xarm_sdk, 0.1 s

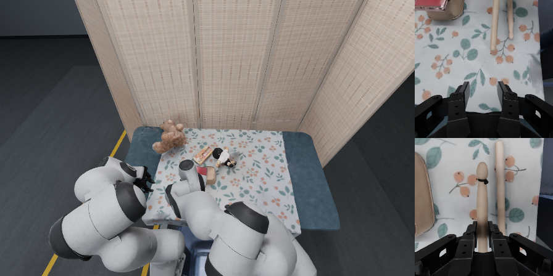R 308 130 92, -2 -1 -100, -100 8 2, 14. L 334 374 141, 6 -43 -90, -100 -1 -6, 40. Camera -118 16 1150, 63 3 -78, 1 -100 -2
right.set_servo_cartesian([307.7, 130.4, 91.8, 179.0, -0.9, -94.6])
right.set_gripper_position(144)
left.set_servo_cartesian([334.4, 374.1, 140.6, -175.9, -25.4, -90.9])
left.set_gripper_position(399)

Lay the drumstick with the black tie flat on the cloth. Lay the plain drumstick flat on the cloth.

right.set_servo_cartesian([320.7, 147.4, 33.6, 180.0, -2.4, -90.0])
right.set_gripper_position(4)
left.set_servo_cartesian([356.2, 440.3, 137.9, -179.8, -25.1, -90.5])
left.set_gripper_position(396)
